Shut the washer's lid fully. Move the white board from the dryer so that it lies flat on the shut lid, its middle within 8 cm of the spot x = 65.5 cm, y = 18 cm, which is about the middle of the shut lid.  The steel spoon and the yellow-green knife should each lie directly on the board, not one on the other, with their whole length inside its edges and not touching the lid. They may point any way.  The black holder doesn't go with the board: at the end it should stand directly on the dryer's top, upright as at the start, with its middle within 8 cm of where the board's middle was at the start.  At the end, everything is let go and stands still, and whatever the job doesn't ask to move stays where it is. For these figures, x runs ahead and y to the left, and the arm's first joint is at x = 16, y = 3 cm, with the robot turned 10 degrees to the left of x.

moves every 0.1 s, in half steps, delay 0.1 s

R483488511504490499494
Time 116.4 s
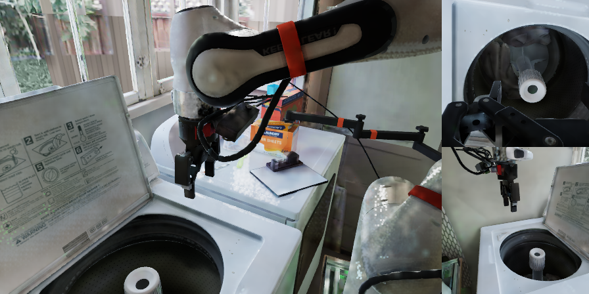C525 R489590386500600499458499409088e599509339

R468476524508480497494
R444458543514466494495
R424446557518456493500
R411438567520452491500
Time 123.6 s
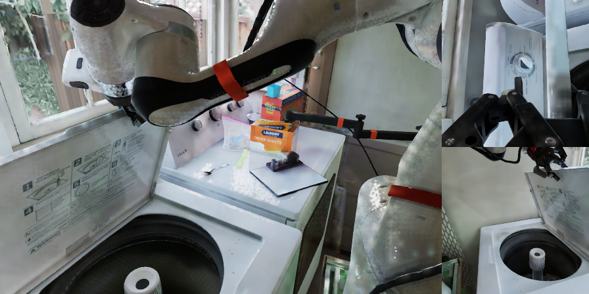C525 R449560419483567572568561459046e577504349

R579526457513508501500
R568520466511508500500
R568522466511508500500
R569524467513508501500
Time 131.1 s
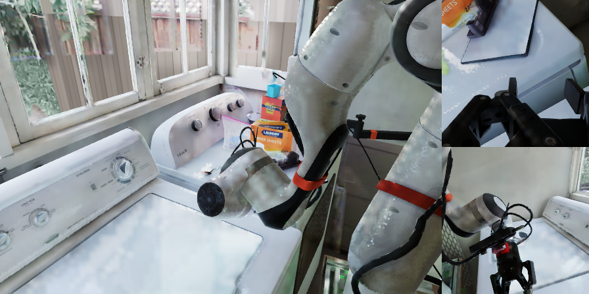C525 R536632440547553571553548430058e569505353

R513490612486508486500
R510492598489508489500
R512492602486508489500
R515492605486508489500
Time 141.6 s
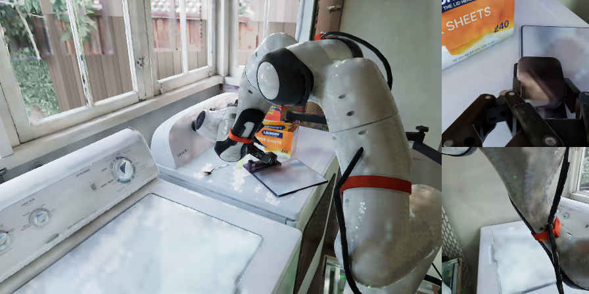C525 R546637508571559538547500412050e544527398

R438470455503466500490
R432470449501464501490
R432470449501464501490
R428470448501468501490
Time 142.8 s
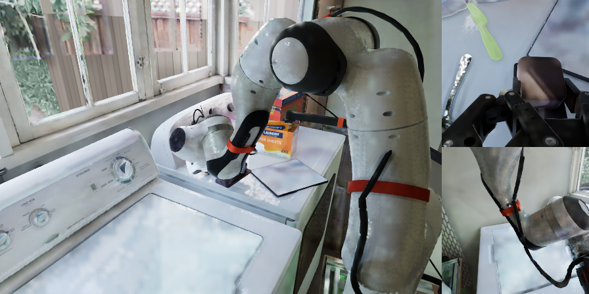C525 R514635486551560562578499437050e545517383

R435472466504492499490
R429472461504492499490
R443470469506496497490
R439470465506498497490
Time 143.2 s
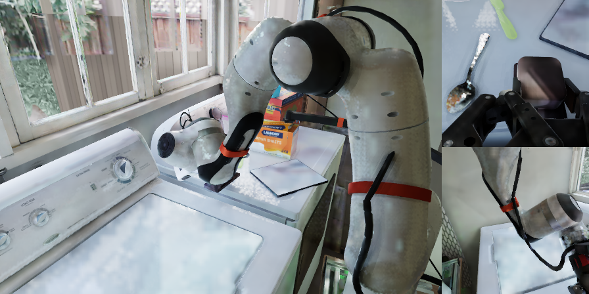C525 R504635480546561565581500442050e543517380

R438470464
R428472459503500497490
R439472468
R433474468
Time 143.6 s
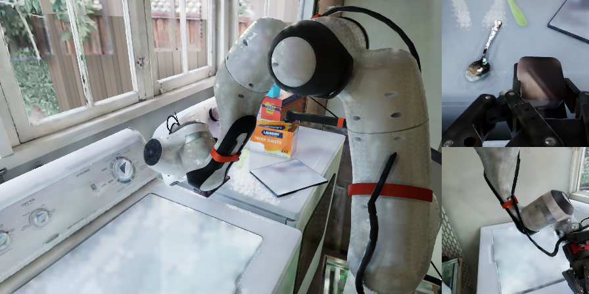C525 R495634473544560567584501445050e541517378

R429478466501506499490
R421480464501506499490
R431484474501506499490
R426488469500506497490
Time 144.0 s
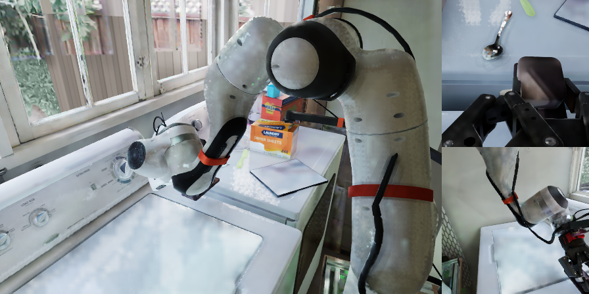C525 R485632466542560568584501446050e538518376

R423490469500508497490
R415492464500508497490
R428492471500508497490
R425492468500506497490
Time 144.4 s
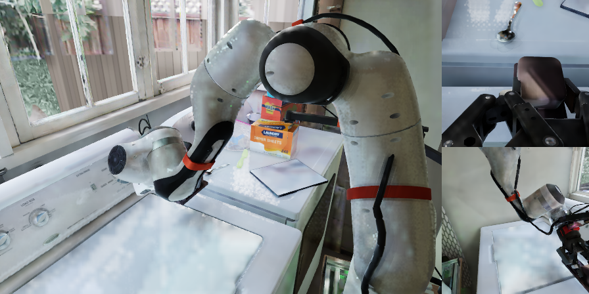C525 R475632460542560568585502447050e534520375

R422492465500508497490
R415492461500508497490
R428492468500508497490
R425500465500508497490
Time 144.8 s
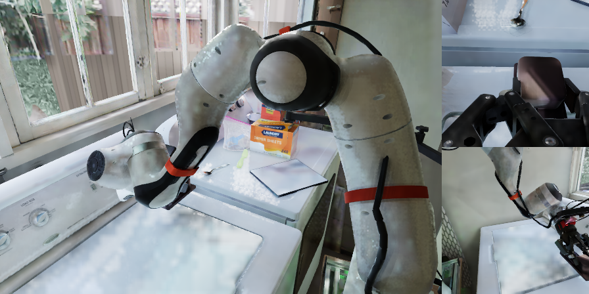C525 R465632454541559569585502448050e530523374

R426504466500508497490
R429508466499508496490
R436508471499508496490
R452518480499508496490
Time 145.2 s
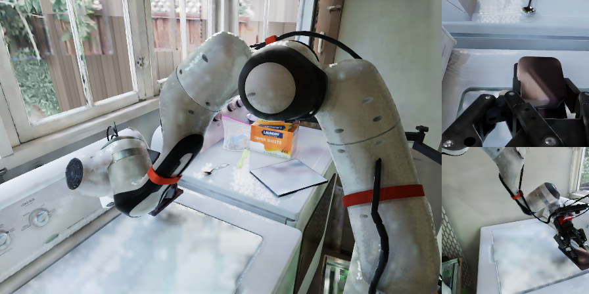C525 R456633449541559570586502448050e525526374

R466522489497508497490
R479526496497510497490
R486522497497510497490
R487518499499510499490
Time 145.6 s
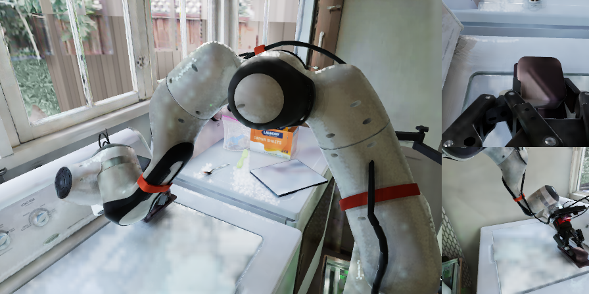C525 R453637447541559570586501448050e521530374

R487516496499508499490
R486514494499508499490
R484514496499508499490
R484510496499508499490
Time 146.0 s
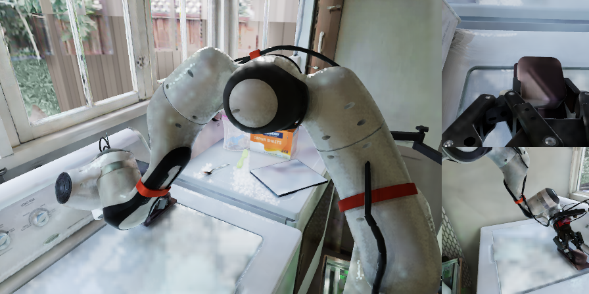C525 R453640447542559569585501448050e519531374

R484504499499508499490
R487500499499506499490
R490500499499506499490
R491500497499506499490
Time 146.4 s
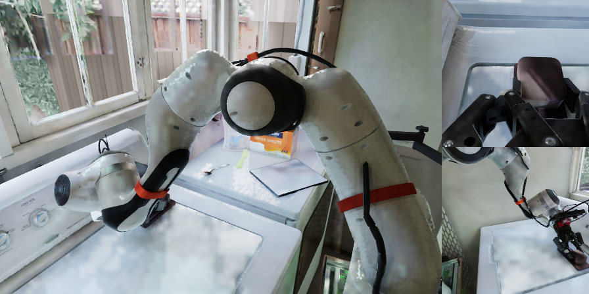C525 R452641447542559569585501447050e518532375

R491500497499506499490
R491500497499506499490
R493498499
R496498499
hold
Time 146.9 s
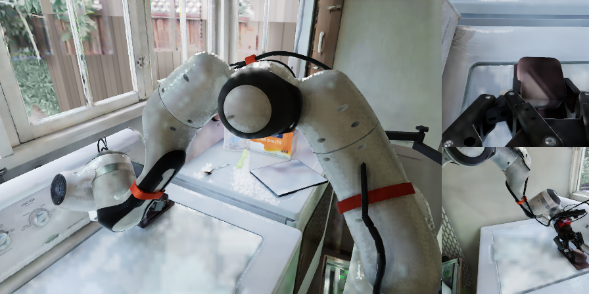C525 R451641447544559568584501445050e517534375

hold
hold
hold
hold
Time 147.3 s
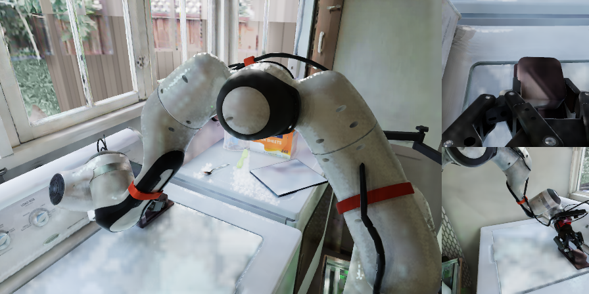C525 R451641446544559568583501445050e517534375

R501498501500500497528
R501498501499500499528
R501498501500500500528
R500502500500500500521
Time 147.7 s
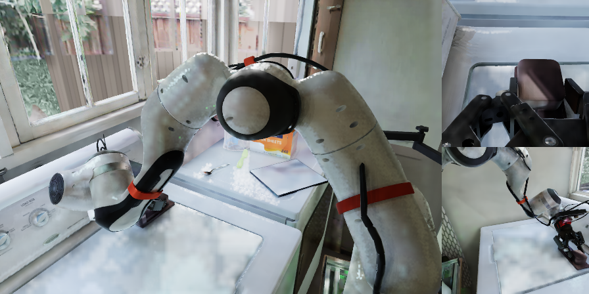C525 R451640447545559568583500445066e517534375

R503506497500500500512
R504508496
R503508497
R503508497
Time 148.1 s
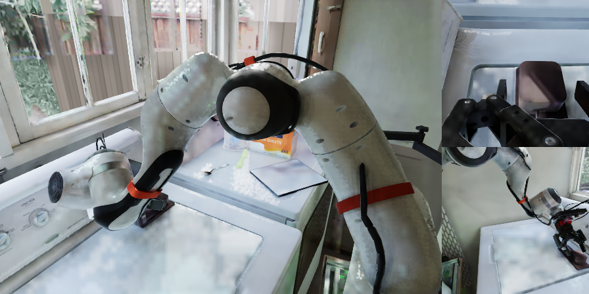C525 R451640447545559568583500445078e517534375

R503508497
R503508497
R503506497
hold
hold
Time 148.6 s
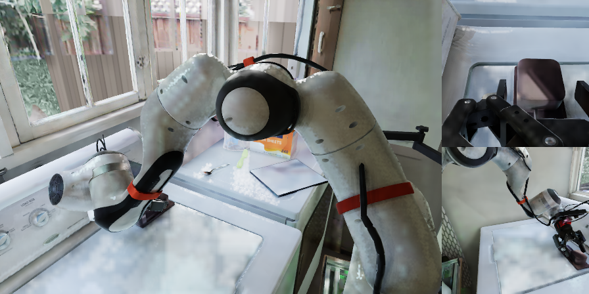C525 R451641447545558568584500445078e517534375

R483478475
R467456451
R480436452507510507500
R500420463513518513500
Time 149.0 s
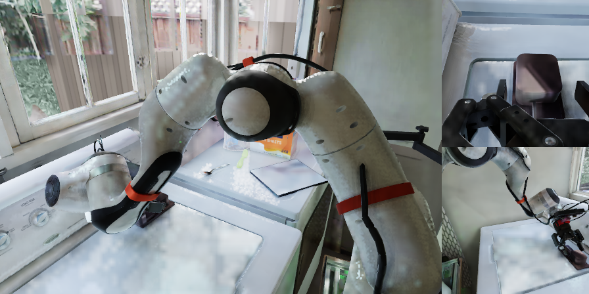C525 R449638442545558568583500445078e517533373

R531436503517526514500
R558460538518528515500
R577484562518528515500
R571498556514522514500
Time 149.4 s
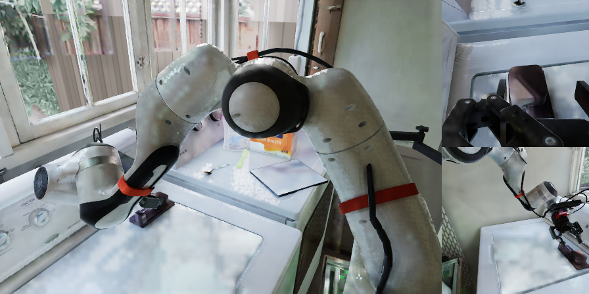C525 R453631443549556567576510436078e519531372

R571500556514522514500
R568500556517520517500
R570498560518522518500
R555496549514516517500
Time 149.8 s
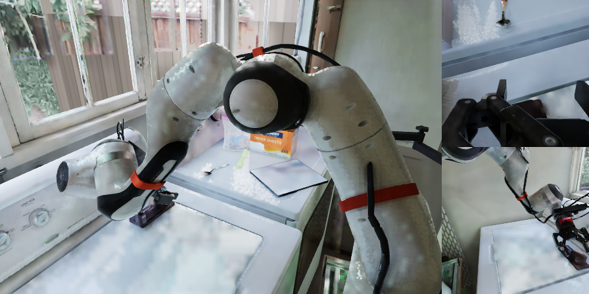C525 R464632452555553564566519427078e521530374

R557496553516516518500
R560494556520518520500
R567494560521520521500
R573494566524522521500
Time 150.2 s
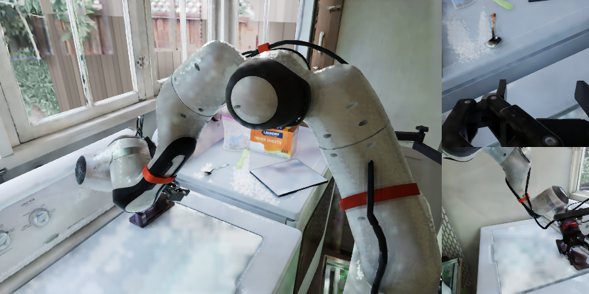C525 R473633459559552561555529422078e523529376

R574492570526522522500
R567490566526520520500
R567490566527520521500
R567488566528522522500
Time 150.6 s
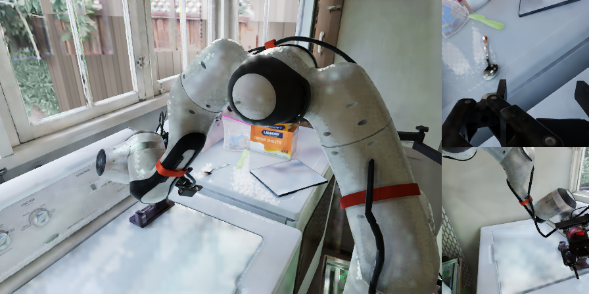C525 R484633468564551558541541419078e525528379

R555490558526518520500
R558488560527520521500
R563486562531522522500
R550486552526518520500
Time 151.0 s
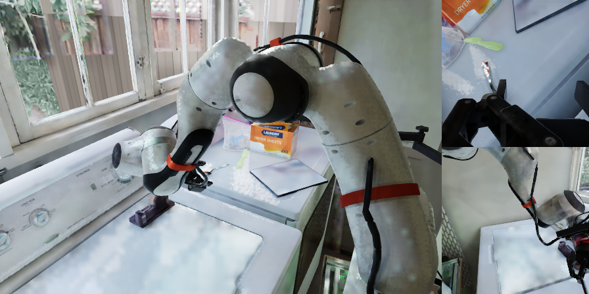C525 R493633475567550555525554420078e527528381

R554486556527520521500
R558486560530522521500
R547488549524516518500
R553488555526520520500
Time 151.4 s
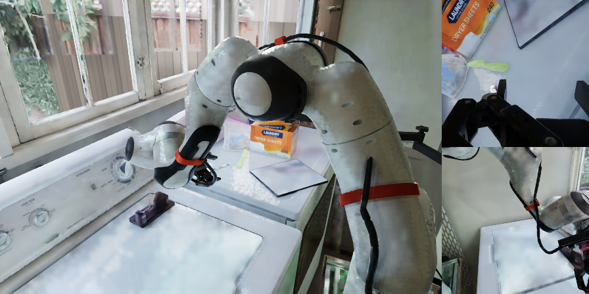C525 R502632482570549552510565425078e528528384

R557488559527524521500
R544488549523518517500
R548490556524522518500
R551490562527526521500
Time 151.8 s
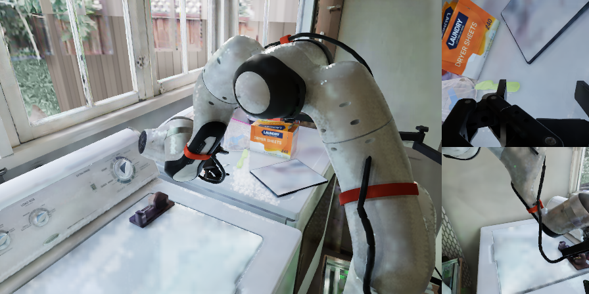C525 R511631488573549548496573432078e530528386

R539490555523522520500
R544494561523524520500
R548496565524530524500
R537500554520524520500
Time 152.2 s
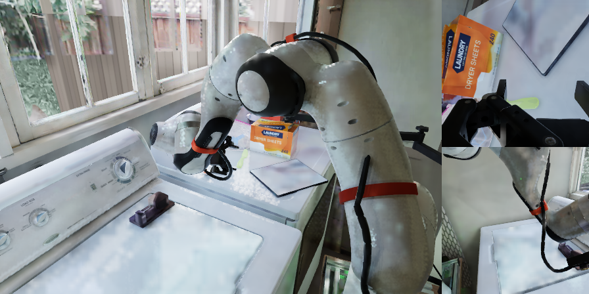C525 R519629495575549544482580442078e532528388

R543500562521526521500
R547502566524530521500
R536504558518524518500
R537504562518526518500
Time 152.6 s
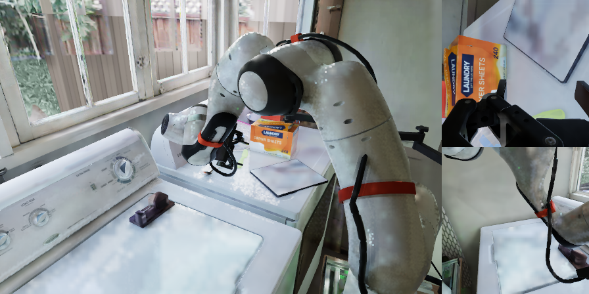C525 R527628501576552538467582454078e533529391

R536504561518526518500
R534502559520524517500
R523502551516518513500
R519504547514514511500
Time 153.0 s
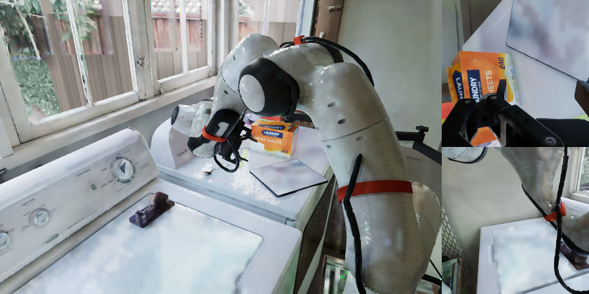C525 R534627507577555533456583465078e534531395

R513504541511514511500
R513504538511512511500
R513502538510510510500
R512502537511510508500
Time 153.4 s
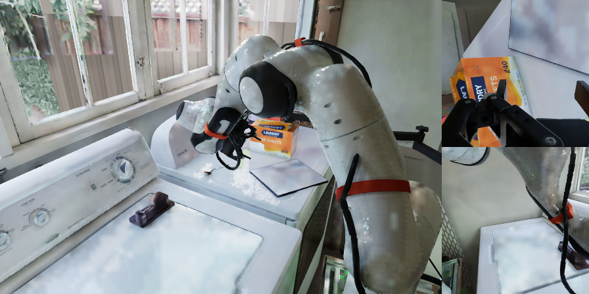C525 R537627510577556530451582472078e535532397

R510502535510508507500
R509504534509508508500
R509504534507508507500
R509504531507506507500
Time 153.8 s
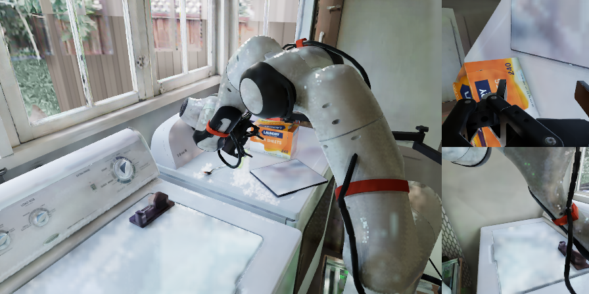C525 R539627512577557528447582477078e536533398

R504504527506504506500
R500504523504502504500
R496504521
R494504520
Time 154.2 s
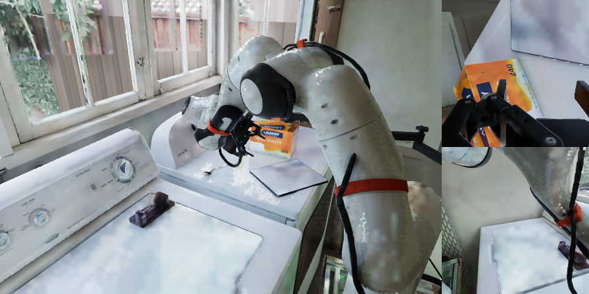C525 R540627513577558527446581479078e536533399

R494504520
R497504517
R500502514
R501502507
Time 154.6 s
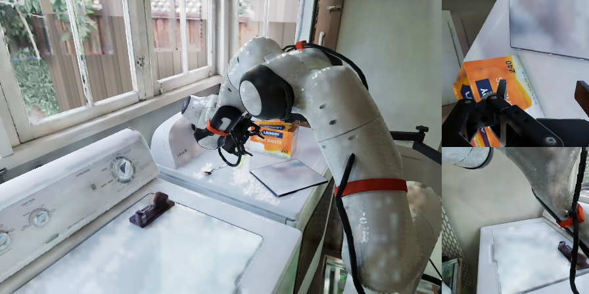C525 R539627515576559528445581480078e536534400

hold
hold
hold
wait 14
R508528500500500500480
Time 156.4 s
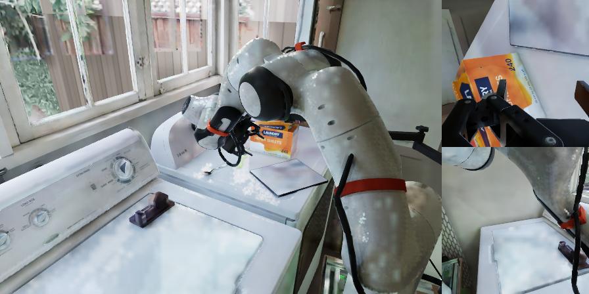C525 R539628516576559528445581480078e535535400

R514556503500500500480
R516564504500500500482
R521580510501500499492
R524586515
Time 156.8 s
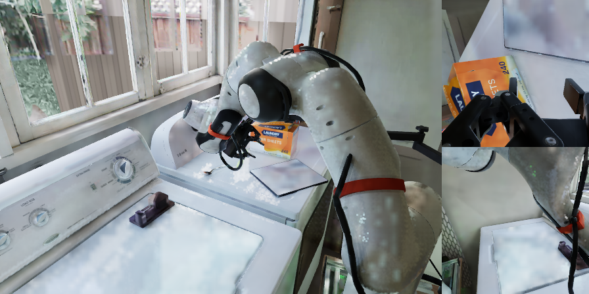C525 R540634515576559528445581479057e535536401

R520572514
R517556511
R513532504
R511514497
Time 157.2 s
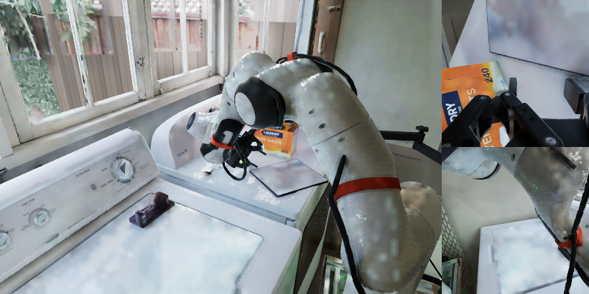C525 R543643515576559527445581479057e534540403

R515508482
R524506465
R534506446
R536506435
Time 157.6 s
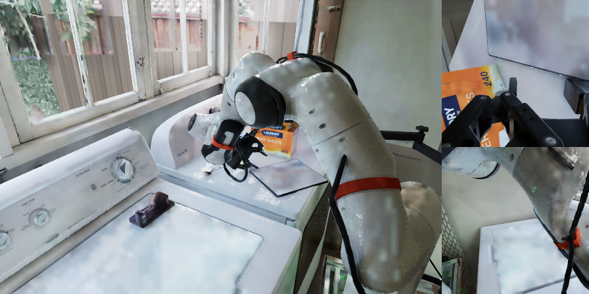C525 R544643513576559527445581480057e534538402

R536506435
R529506447
R525506455
R524506462
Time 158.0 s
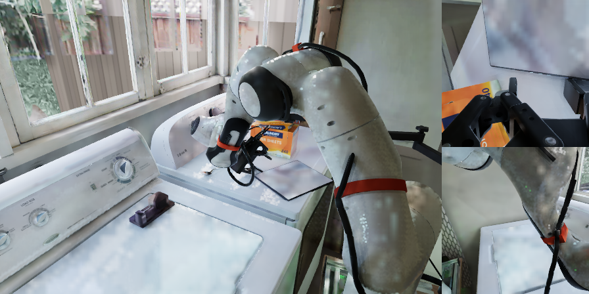C525 R547643506576559527444581480057e536533399

R524506465
R521506467
R521506470
R518506473
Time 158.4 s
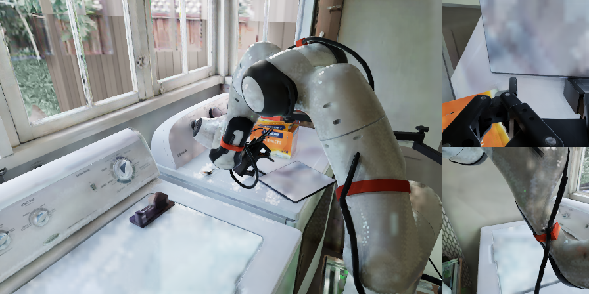C525 R549643502576559527444581480057e537531397

R520506474
R518506476
R515506482
R513506487
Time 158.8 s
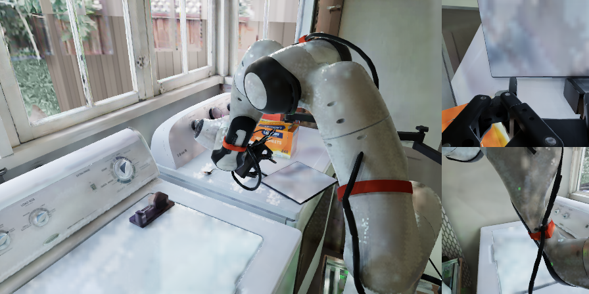C525 R550643499576559527444581480057e538529396

R511506491
R510506496
R510506496
R508506497
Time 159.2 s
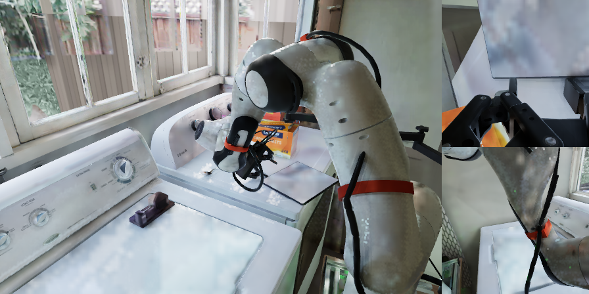C525 R551643499576558528445581480057e538528395

R507506499
R504506499
R503506500
R503506500
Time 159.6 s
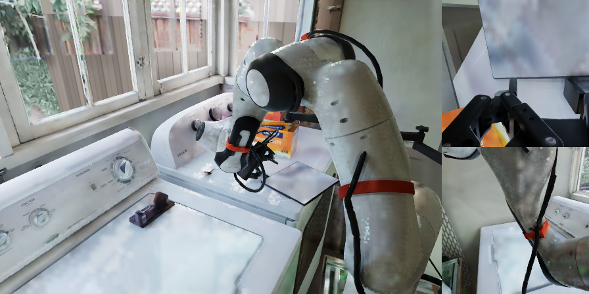C525 R551643498576558529445581480057e539528394

R503506500
R501472501
R503438503
R525420494506488494500
R547406487511476486500
R566416473515466479500
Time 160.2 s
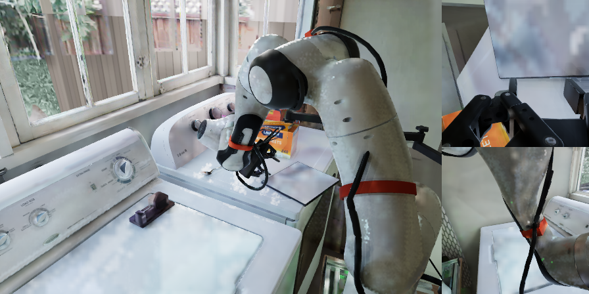C525 R555638498577555533449584480057e541524392

R575436461520462480500
R573450454521462479500
R572454453523462480500
R568450454524462479500
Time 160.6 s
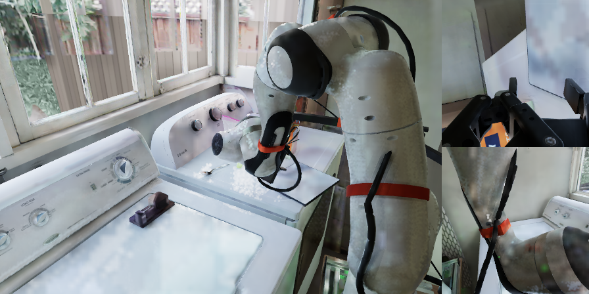C525 R568632492575540552465591479057e548517384

R565442457527462479500
R562436457530464479500
R562428457532466476500
R558432459535466476500
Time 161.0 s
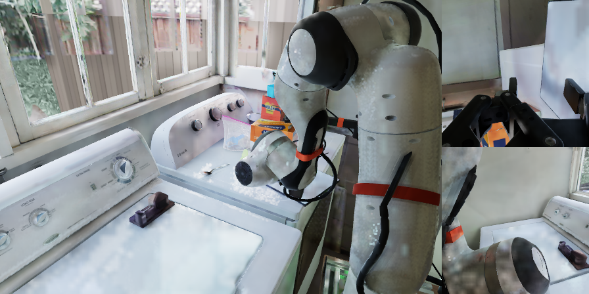C525 R579631484566527570479596483057e556512379

R554436460537464477500
R548448460537462477500
R545458463538460479500
R538468467535462481500
